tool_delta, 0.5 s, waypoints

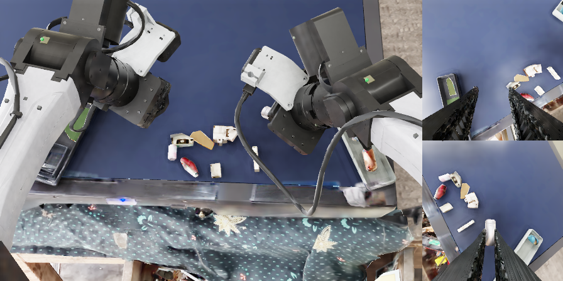R 57 767 478, -39 83 40, 53 -15 83, 15. L -125 757 509, 28 88 38, 81 0 -58, 53. Camera 940, -4 87 50, 100 5 0

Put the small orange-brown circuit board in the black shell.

R499543460483507532495 L509565515493499523516
